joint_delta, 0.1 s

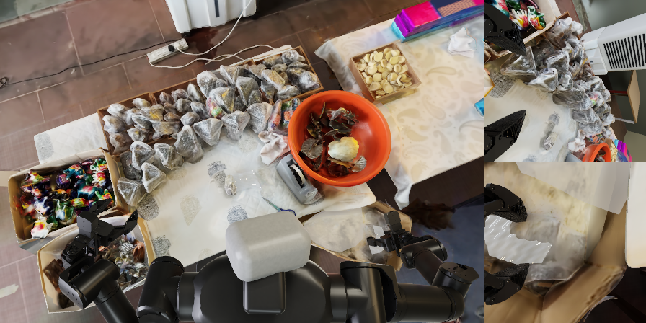R joints 5 -67 48 -70 -57 11 13, 204 -536 -139, 24 8 -97, 32 -95 0, 67. L joints 33 7 60 -141 0 44 -76, 265 446 239, 76 -28 -59, -36 -93 -2, 92. Camera 65 37 1381, 30 1 -96, 1 -100 -1

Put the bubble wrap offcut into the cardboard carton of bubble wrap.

R501500500499500499499511
